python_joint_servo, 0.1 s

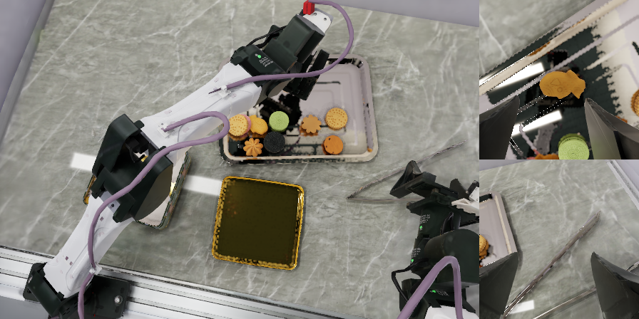R joints 2 76 11 55 14 8, 340 -322 118, 97 -18 -18, -20 -98 -9, 83. L joints -34 147 129 -33 -9 -11, 526 -27 54, 61 -23 -76, -34 -94 1, 75. Camera 146 4 767, 23 5 -97, 20 -98 -1
right.servo_j([0.035, 1.327, 0.187, 0.956, 0.245, 0.132])
right.gripper.move(0.083)
left.servo_j([-0.601, 2.568, 2.258, -0.572, -0.159, -0.189])
left.gripper.move(0.075)

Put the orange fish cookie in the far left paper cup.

left.servo_j([-0.609, 2.604, 2.320, -0.569, -0.146, -0.166])
